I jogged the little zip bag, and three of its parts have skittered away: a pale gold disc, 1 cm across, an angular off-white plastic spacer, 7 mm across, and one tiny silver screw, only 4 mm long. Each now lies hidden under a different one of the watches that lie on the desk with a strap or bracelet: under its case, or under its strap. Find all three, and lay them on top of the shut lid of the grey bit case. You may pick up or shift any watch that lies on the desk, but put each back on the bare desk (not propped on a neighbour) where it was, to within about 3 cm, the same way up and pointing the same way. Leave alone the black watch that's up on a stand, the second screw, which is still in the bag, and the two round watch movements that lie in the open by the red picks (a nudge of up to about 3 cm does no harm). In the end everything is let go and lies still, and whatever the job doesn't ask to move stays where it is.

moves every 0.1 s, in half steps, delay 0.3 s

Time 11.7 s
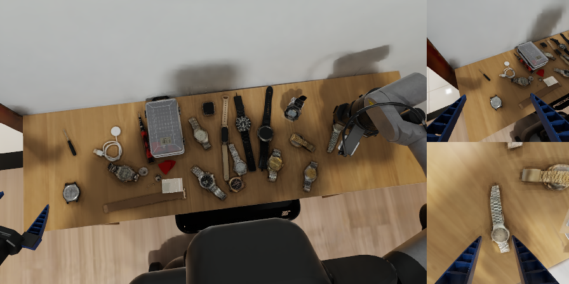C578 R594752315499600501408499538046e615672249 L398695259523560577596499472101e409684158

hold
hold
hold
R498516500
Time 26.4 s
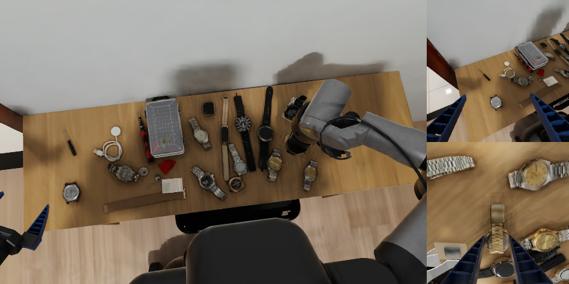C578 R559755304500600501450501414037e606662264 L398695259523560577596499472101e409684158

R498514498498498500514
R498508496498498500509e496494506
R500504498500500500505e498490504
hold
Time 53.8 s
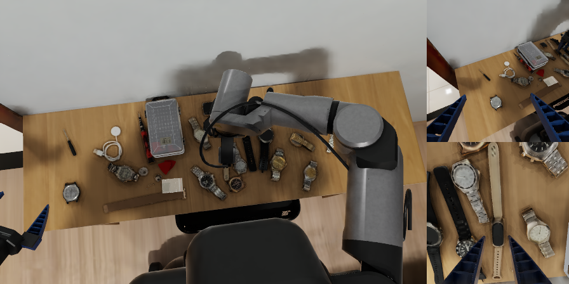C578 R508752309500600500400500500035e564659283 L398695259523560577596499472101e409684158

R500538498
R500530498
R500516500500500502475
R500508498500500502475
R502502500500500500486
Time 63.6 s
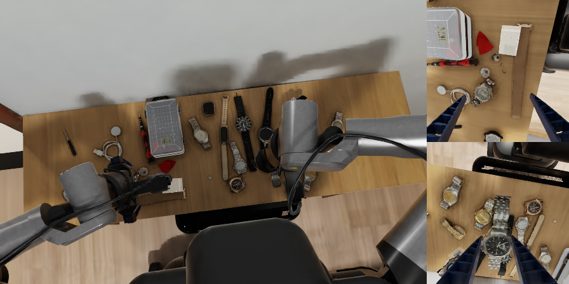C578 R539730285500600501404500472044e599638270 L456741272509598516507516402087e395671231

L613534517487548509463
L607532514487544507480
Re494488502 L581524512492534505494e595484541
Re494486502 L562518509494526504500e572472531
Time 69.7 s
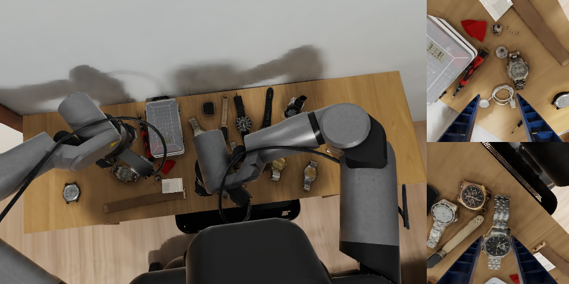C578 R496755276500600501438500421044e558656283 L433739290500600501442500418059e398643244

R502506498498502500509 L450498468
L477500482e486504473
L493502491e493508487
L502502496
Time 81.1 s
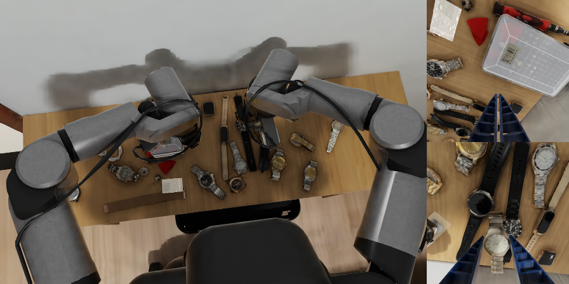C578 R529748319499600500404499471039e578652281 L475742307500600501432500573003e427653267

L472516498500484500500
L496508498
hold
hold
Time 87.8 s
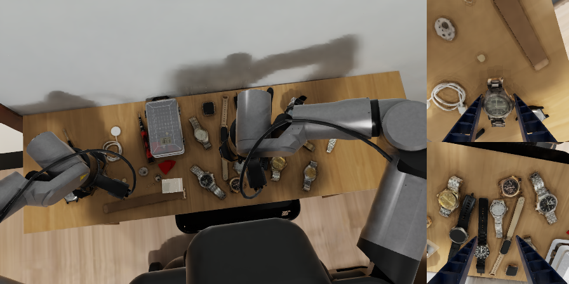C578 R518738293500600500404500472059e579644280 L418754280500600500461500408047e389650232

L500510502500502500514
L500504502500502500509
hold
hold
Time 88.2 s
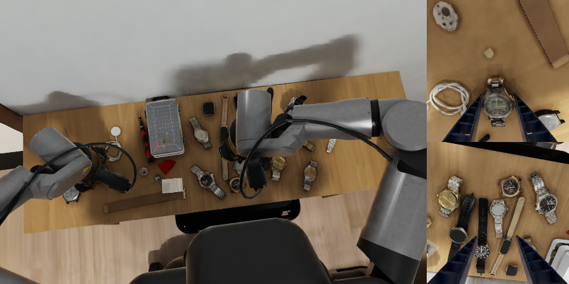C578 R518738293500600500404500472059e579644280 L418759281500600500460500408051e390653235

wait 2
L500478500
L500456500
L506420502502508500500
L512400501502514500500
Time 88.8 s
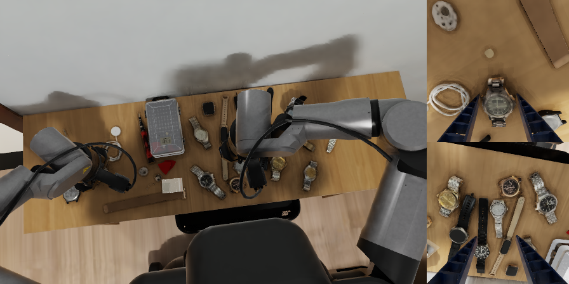C578 R518738293500600500404500472059e579644280 L418756281500600500460500408056e390651234

L534434497502546500465
L557478488502578500465
L568498479500586500480e505518512
L566498479500586500500e507522515
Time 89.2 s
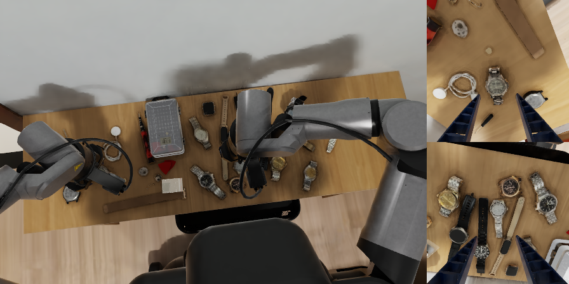C578 R518738293500600500404500472059e579644280 L421743281500600500445500417042e389646232

L547526486500560500500
L529552492500534500500
L513554491498516500500
L502542494
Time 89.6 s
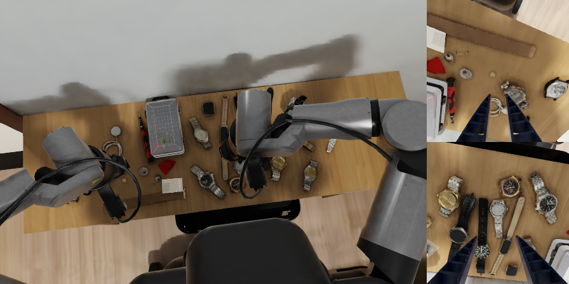C578 R518738293500600500404500472059e579644280 L433744278500600501408500461022e390649234

L498522498
L500506498
hold
hold
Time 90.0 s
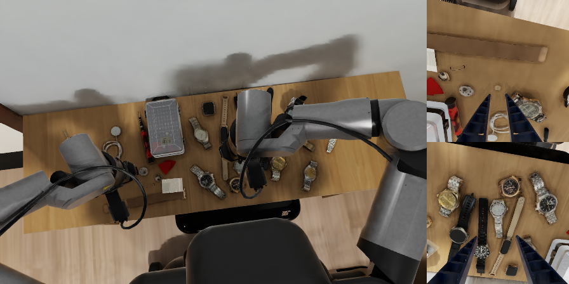C578 R518738293500600500404500472059e579644280 L435753276500600500405500468022e391654237

L500516502500506500500
L500530504500514500500
L500532500498510500500
L500524500
L500514498
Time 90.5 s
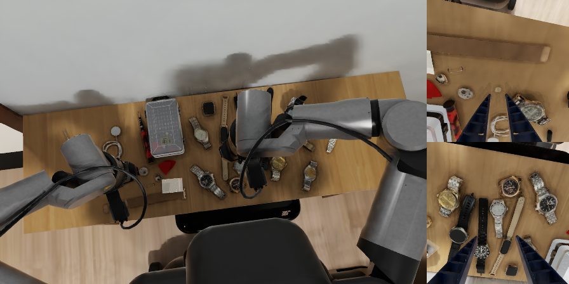C578 R518738293500600500404500472059e579644280 L435756277500600500404500473022e392655237

L500508498
L500504500500500500495
L500504500500500500495
L502504500500500500495
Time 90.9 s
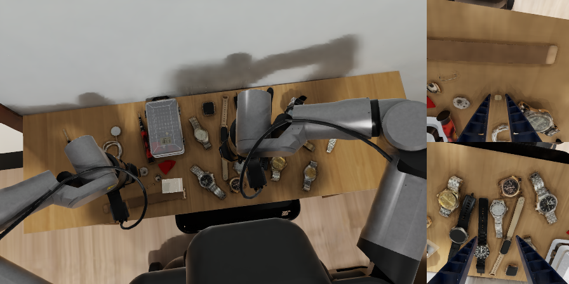C578 R518738293500600500404500472059e579644280 L435759277500600500404500474022e392657238

L500500498500500500495
L500500498500500500495
L502500498500500500495
L500500498500500500495
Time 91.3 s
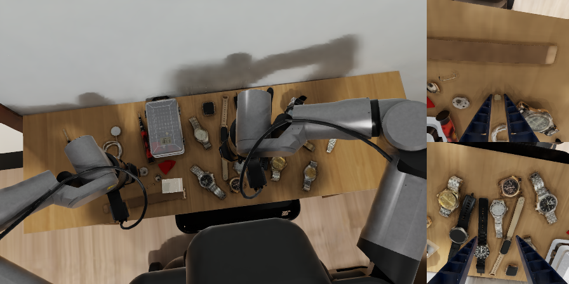C578 R518738293500600500404500472059e579644280 L435759277500600500404500473016e392657238

L502500498500502500495
L502500498500502500495
L500500498500500500495
L500500498500500500495
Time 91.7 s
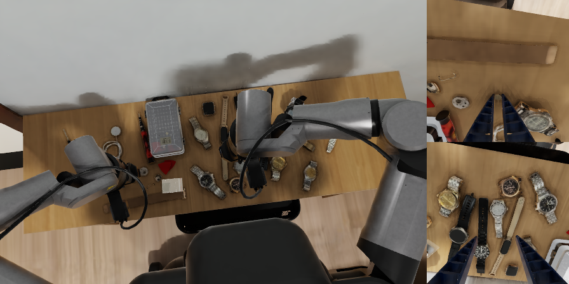C578 R518738293500600500404500472059e579644280 L435759277500600500404500473009e392657238

L500500498500500500495
L500474500500500500508
L500450500
L520420534
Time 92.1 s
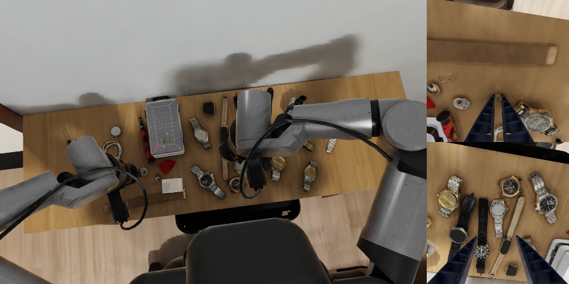C578 R518738293500600500404500472059e579644280 L435759277500600500403500474009e392656238

L540404557
L569436595
L586478613
L594496611
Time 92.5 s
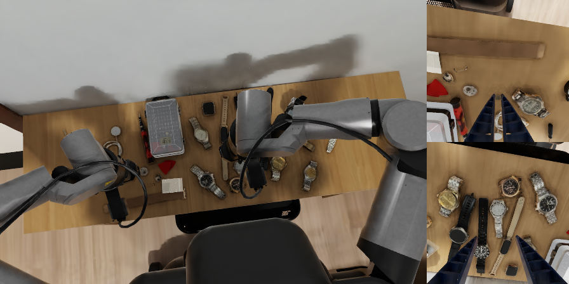C578 R518738293500600500404500472059e579644280 L440744284500600499404499473009e397654244

L590494611
L573500592
L559506573
L531514540e550496528
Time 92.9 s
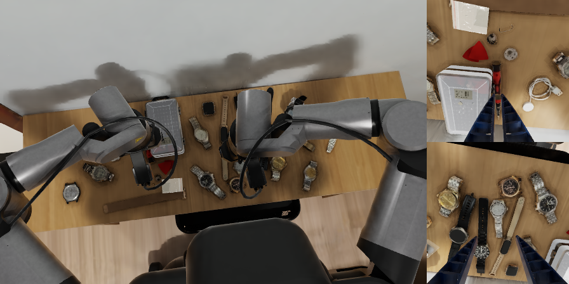C578 R518738293500600500404500472059e579644280 L456743304500600500403500474009e410656257

L513518515e525490514
L498512506
hold
L502498502
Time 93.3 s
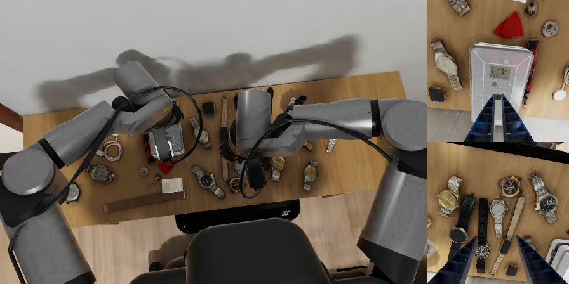C578 R518738293500600500404500472059e579644280 L464746313500600500404500474009e423658265

L502496502
hold
hold
hold
hold
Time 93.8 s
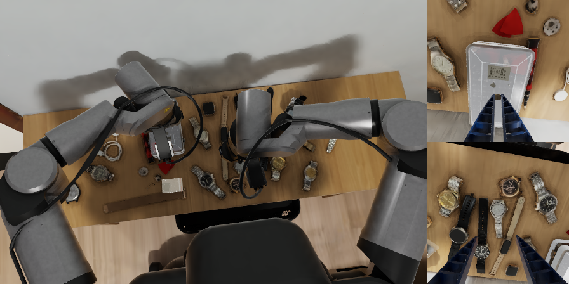C578 R518738293500600500404500472059e579644280 L464746313500600500404500474009e423658265

L500500500500500500514
L500500500500500500510
L490480493500494500500
L479462486500488500500
L442476466500472500500e444460472
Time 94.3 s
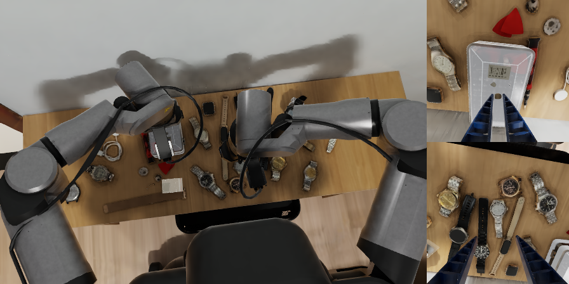C578 R518738293500600500404500472059e579644280 L464746314500600500404500474019e422656265

L414502441500456500500e421468454
L393520430500448502537
L395528426500448500537
L393532424498448500523
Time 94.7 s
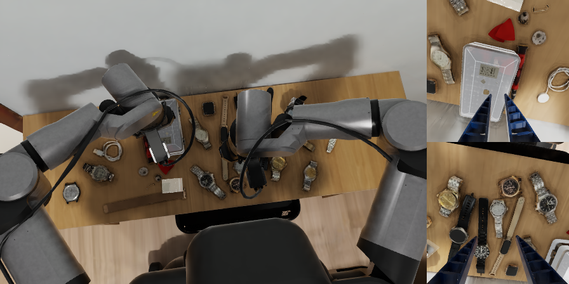C578 R518738293500600500404500472059e579644280 L451742305500600501414501449026e411652257

L395532426498448500505
L407528433498452502500
L414526437498458502500
L437520453500470500500e466504445
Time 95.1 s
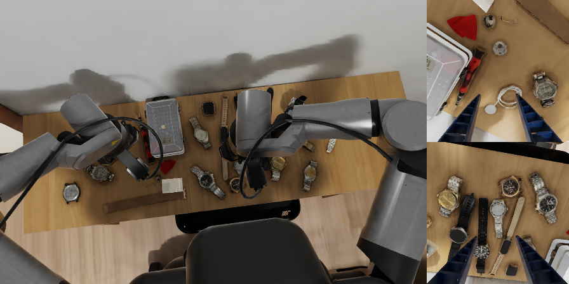C578 R518738293500600500404500472059e579644280 L432747293501600501437501423056e398649246

L451516462498476500500e475506456
L478508478498488500500
L493502491
hold
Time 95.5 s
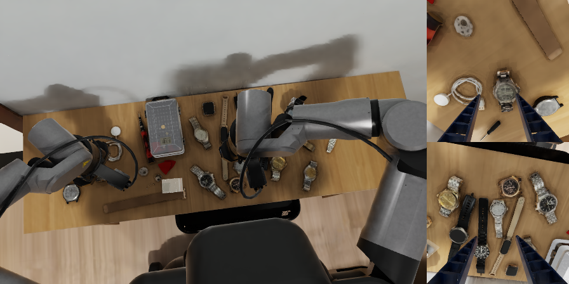C578 R518738293500600500404500472059e579644280 L418751283500600500457500410056e391649236

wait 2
L500516496500498500500
L500532494500494500500
L500538494
L498534496
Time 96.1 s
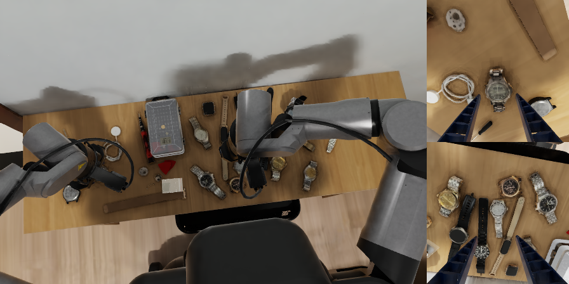C578 R518738293500600500404500472059e579644280 L418752282500600500459500409056e390650234

L500520498500500500481
L500508496500500500481
L498502498500500500490
L498502498500500500490
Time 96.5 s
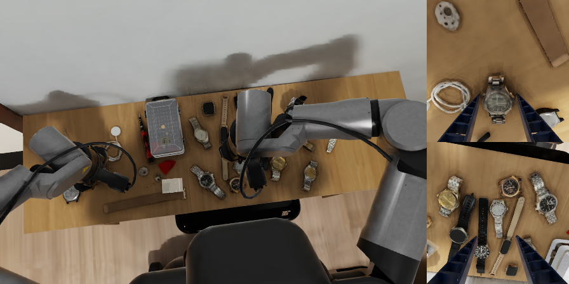C578 R518738293500600500404500472059e579644280 L418758281500600500461500408047e390652235

L498502498500500500490
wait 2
L512488497
L524472496
L556472502
L580482504
L580494502502506498490
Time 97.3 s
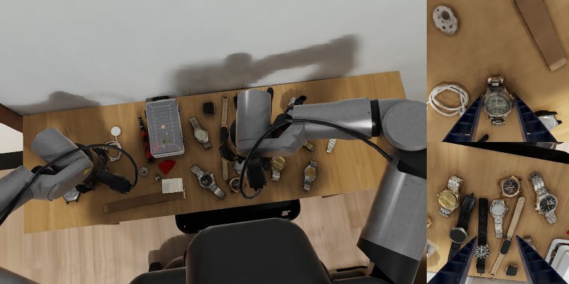C578 R518738293500600500404500472059e579644280 L420757280500600499461499408048e391653236

L560500503
L532506504
L514512503e504522504
L502514504e502520500
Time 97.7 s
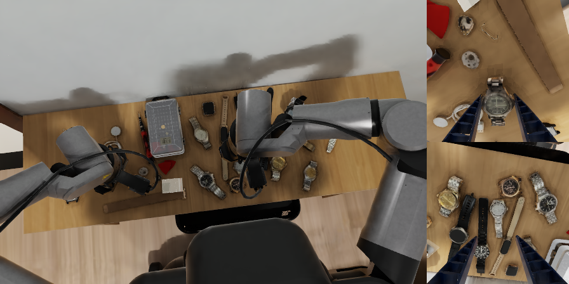C578 R518738293500600500404500472059e579644280 L435756280500600500460500408048e394654240

L502514502
L502506504500500500514
L502502502500500500509
hold
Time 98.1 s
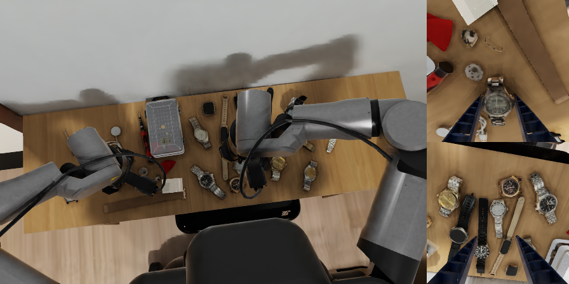C578 R518738293500600500404500472059e579644280 L436758280500600500460500408048e394657241

hold
hold
hold
L500482502
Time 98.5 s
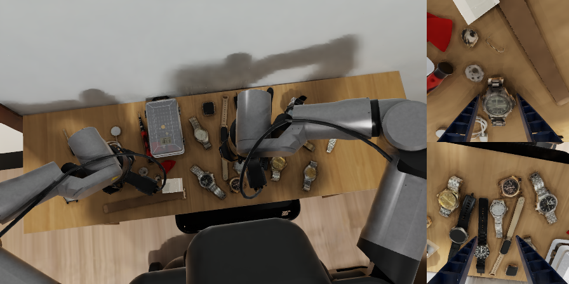C578 R518738293500600500404500472059e579644280 L436758280500600500460500408056e394656241

L500464502
L500436502
L498416500
L481428493502500500510
L463450483502500500510
L463474479500500500496
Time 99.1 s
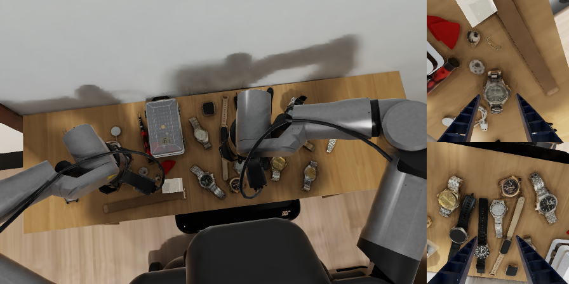C578 R518738293500600500404500472059e579644280 L435747279500600500460500408056e393652239

L475486486500500500494
L491496491
hold
hold
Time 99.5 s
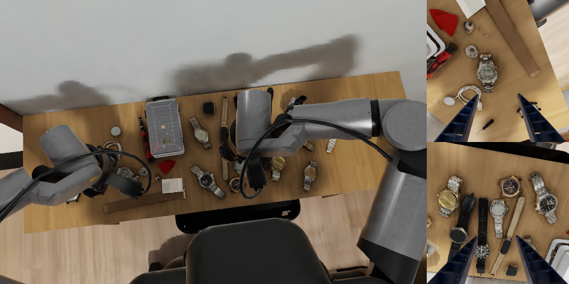C578 R518738293500600500404500472059e579644280 L429741276500600500460500408059e390646233

hold
hold
hold
hold
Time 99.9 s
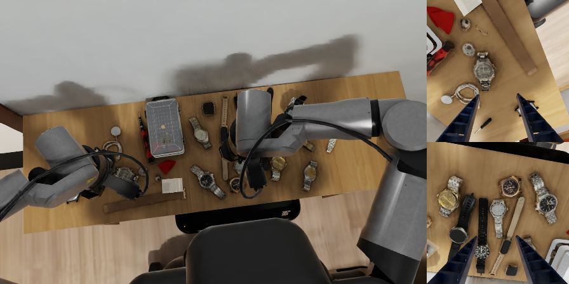C578 R518738293500600500404500472059e579644280 L428740276500600500460500408059e389645232

hold
hold
hold
hold
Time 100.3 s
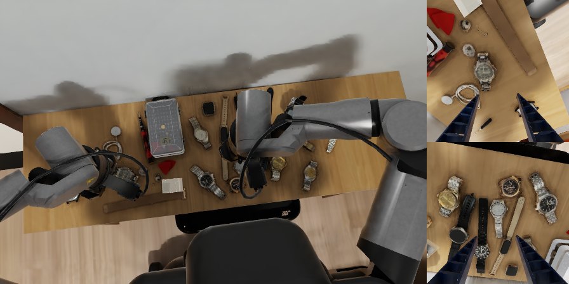C578 R518738293500600500404500472059e579644280 L428740276500600500460500408059e389645232

hold
hold
hold
hold
